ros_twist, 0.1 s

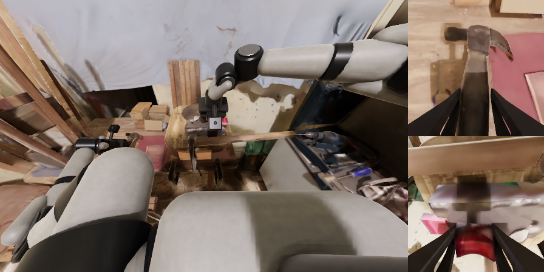R 452 26 296, 27 0 -96, -2 100 0, 46. L 517 536 61, 67 -2 -75, -3 -100 0, 41. Base. Camera 62 60 585, 71 0 -71, -1 -100 0

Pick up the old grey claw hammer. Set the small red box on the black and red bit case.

right_twist: {linear: {x: 0.000, y: 0.000, z: 0.000}, angular: {x: 0.00, y: 0.00, z: 0.00}}
right_gripper: {position: 0.060}
left_twist: {linear: {x: 0.000, y: 0.000, z: 0.000}, angular: {x: 0.00, y: 0.00, z: 0.00}}
left_gripper: {position: 0.000}
cmd_vel: {linear: {x: 0.000, y: 0.000}, angular: {z: 0.00}}
